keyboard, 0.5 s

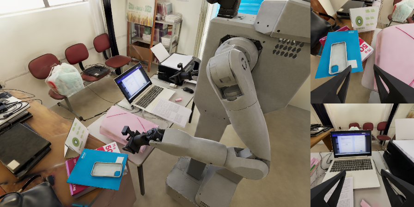R 154 698 1149, -77 36 53, 57 1 82, 89. L -154 747 514, -75 62 22, 26 -2 96, 57. Camera 939, 1 66 75, 100 -1 0

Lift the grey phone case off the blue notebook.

L> a6 f13 s52 k2 q4 l4 x7
